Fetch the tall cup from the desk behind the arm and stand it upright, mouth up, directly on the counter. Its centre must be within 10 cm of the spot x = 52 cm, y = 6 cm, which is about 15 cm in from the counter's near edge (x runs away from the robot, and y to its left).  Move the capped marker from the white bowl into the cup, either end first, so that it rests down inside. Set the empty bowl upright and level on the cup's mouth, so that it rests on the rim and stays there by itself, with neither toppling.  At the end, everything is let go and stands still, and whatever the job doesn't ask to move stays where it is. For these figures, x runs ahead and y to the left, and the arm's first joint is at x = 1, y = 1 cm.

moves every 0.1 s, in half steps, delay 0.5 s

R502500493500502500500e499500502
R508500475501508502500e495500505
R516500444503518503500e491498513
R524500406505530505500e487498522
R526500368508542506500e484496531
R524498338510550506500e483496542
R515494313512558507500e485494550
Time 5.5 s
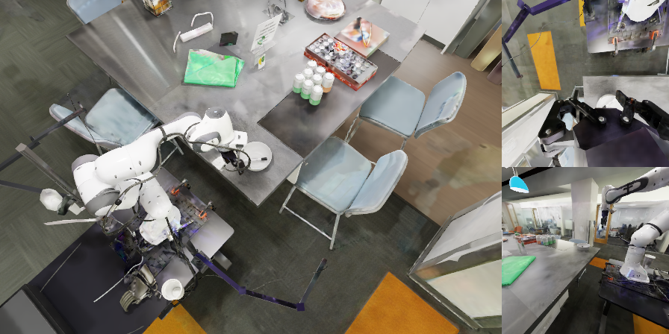C563 R486818409517597483433524571087e370749361

R503492292514564506500e489492557
R483490272517570508500e495490564
R459490260517576508500e502488568
R432490253518580505500e508488568
R404490255519582503500e515488569
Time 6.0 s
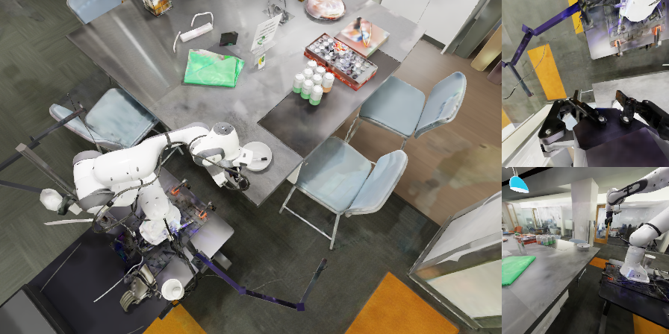C563 R490819385510598483453520586087e367749365

R374490261519584503500e518488566
R347488275519584501500e523490562
R327488294518582499500e529490559
R311488318517580495500e531490554
R302488345517576493500e534490549
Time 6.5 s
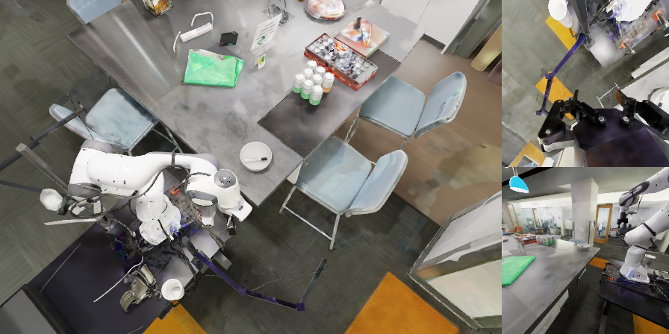C563 R483819343502599489495511599087e364748375

R299488371514572492500e536490540
R304488398514568492500e536492534
R317488422512562492500e536492525
R337488443511552493500e534492518
R364488459509544493500e532492512
